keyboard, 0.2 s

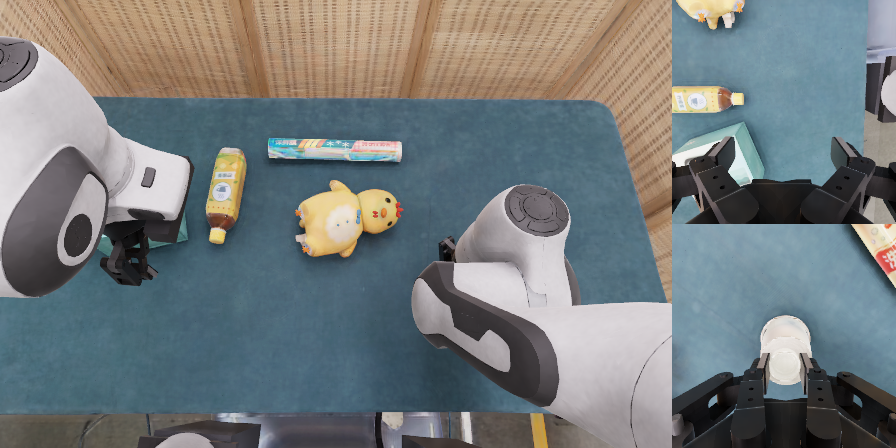R 222 759 190, 0 100 0, 53 0 -85, 27. L -238 554 196, -2 100 -2, -9 -2 -100, 85. Camera 867, 1 93 37, 100 -1 0

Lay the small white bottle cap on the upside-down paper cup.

R> z15
